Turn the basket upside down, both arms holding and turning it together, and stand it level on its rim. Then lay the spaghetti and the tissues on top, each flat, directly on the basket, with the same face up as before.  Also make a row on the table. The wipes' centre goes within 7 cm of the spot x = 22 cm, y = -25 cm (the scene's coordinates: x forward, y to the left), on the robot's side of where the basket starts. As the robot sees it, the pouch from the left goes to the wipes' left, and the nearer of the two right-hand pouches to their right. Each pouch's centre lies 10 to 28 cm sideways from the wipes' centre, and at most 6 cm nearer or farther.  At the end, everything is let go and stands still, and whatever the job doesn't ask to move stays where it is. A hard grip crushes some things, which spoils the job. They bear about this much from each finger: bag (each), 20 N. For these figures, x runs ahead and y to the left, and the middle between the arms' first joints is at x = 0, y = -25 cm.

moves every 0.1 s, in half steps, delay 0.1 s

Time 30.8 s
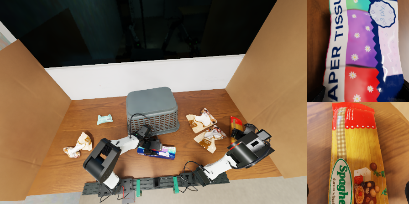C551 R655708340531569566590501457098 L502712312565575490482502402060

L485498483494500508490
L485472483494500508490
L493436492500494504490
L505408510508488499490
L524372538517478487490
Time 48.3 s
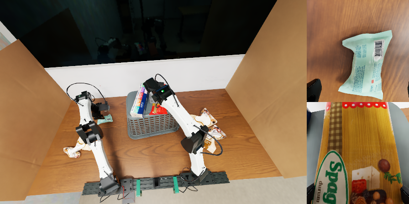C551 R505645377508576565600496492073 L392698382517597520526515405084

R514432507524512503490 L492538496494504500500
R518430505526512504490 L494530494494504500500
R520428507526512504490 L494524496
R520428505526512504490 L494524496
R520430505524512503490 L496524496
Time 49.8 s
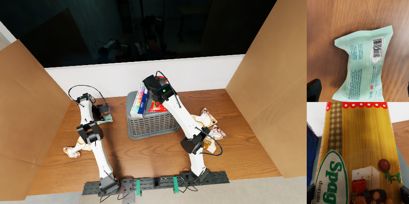C551 R507636378511568573599499486073 L391704381517597516524512404084

R498512500 L500494502
R498506500 L500494502
R498506500 L500494500
L500494502
L500494502
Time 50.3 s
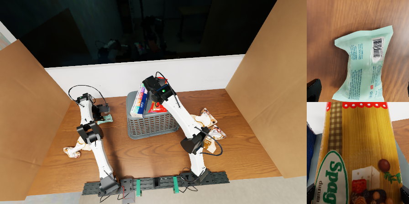C551 R507637378511568572599498486073 L391704381517597516524512404084

L500494500
L500494502
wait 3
R504518492494500498490 L494502500495500516500
R509538487490500493490 L486506501490500531500
R507540488492500496490 L486514495486500533500
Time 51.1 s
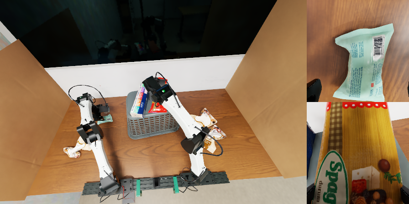C551 R507639378512569571599497486073 L389704381514598516523512404084

R502528494 L493518492486498531500
R500514498502500502490 L501526490489498521500
R500508500 L501526490493498514500
R502508498504500504490 L500524496498498508500
R504512498 L502524500
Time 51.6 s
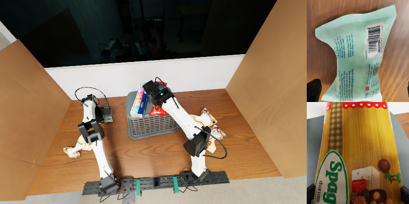C551 R507646378512570570599496487073 L388712379501600508522507403084

R504514496 L504526504
R504514496 L506526506
R504514498 L506528506
R504514498 L506532504
R502506502502500500490 L503520510506498504500
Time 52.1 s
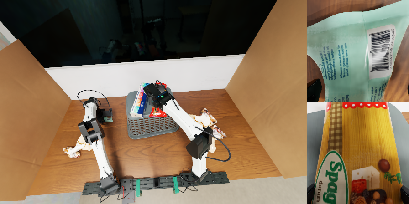C551 R507649378511570571599497487073 L387719380500600508522508403084

R498504504502500502490 L501508518508498506500
R498504504500500500521 L503496512506500504460
R500504502500502500521 L505490510504500504460
R502504502498500500517 L506492506502500502460
R498518500494500498500 L506492506502500502460
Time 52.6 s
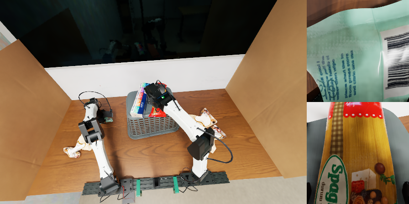C551 R507646378510566574599500486093 L386722381499599511522511403059

R494530504490498495500 L508492506502500502460
R494534504490500495500 L506492506502500502460
R491514489490498495500 L508468506
R488494475490498495500 L506444504
R482462463 L508414499506500504490
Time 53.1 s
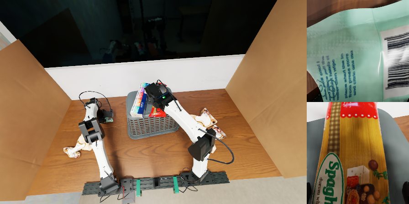C551 R508645376511568573599498487093 L387721381499600509522509403059

R483440457 L508396495512500505490
R503450458499506510500 L522402471512500505490
R522470461499508518500 L535424448508500502490
R541480458495508520500 L542450437
R536482464495506518500 L531476456
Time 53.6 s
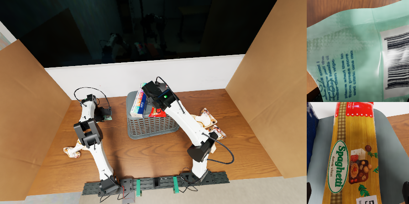C551 R507635367509569572599500488093 L391704375497599514521515403059

R550496467491508517495 L531486456
R566522470483510517495 L535490448502500498490
R578534467479512519500 L544484431
R556526473483508515500 L533480454
R552528473485508515500 L535482456
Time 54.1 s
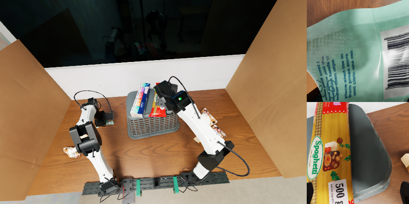C551 R519632360506572570598509482088 L398700363497599514521514403059

R558542474481508515500 L539494448504500498490
R574550473479510517500 L548498431
R551536479485508515500 L535494452
R545536479485506515495 L537494454
R551546479483506515495 L541502448504500498490
